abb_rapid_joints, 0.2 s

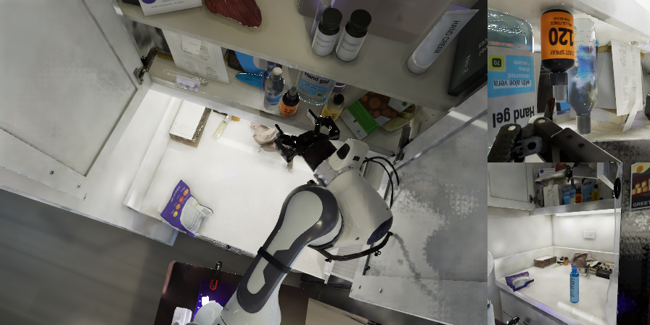R joints -42 -16 15 -98 69 111 -75, 595 -60 658, 75 56 -35, -60 80 0, 87. Camera 224 -11 1433, 29 6 -95, 19 -98 0
MoveAbsJ [-42.4,-16.1,14.7,-98.4,68.6,110.8,-75.0], vmax, fine, tool0;
g_MoveTo 86.9;

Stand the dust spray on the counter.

MoveAbsJ [-42.3,-14.3,15.3,-97.1,68.2,111.5,-75.1], vmax, fine, tool0;
g_MoveTo 47.3;
